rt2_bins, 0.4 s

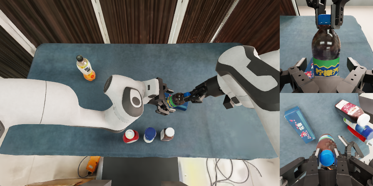R 465 -236 231, 0 57 -82, -77 53 37, 27. L 467 -177 168, 2 -82 -58, -100 -2 0, 85. Camera 213 -26 863, 39 0 -92, 1 -100 0

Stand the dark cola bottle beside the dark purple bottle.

0 118 96 126 118 127 127 254 128 155 147 128 128 128 0
